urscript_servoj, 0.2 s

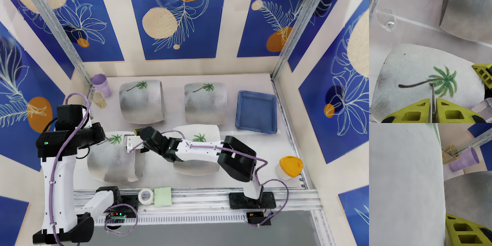R joints 66 113 78 9 13 -45, 266 204 179, 56 71 -43, 70 -12 71, 15. L joints 2 58 85 -84 1 -14, 202 307 315, 53 0 -85, 25 -96 16, 3. Camera -153 -22 988, 50 1 -86, -2 -100 -2
servoj([1.1598, 1.9657, 1.3558, 0.1595, 0.2305, -0.7773]) # right
rq_move(215) # right
servoj([0.0357, 1.0137, 1.4807, -1.4688, 0.0159, -0.2513]) # left
rq_move(246) # left

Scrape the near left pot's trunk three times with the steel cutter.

servoj([1.1662, 1.9620, 1.3561, 0.1548, 0.2286, -0.7825]) # right
rq_move(222) # right
servoj([0.0668, 1.0078, 1.4757, -1.4417, 0.0497, -0.2467]) # left
rq_move(255) # left
